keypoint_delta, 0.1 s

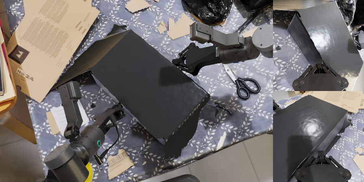R 109 855 375, -80 59 6, 7 -1 100, 0. L -48 852 248, 37 63 68, 80 -59 12, 0. Camera 959, 0 95 32, 100 0 0

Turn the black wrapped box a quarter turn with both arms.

R486500498497496496497496496 L513498491506495500506495501
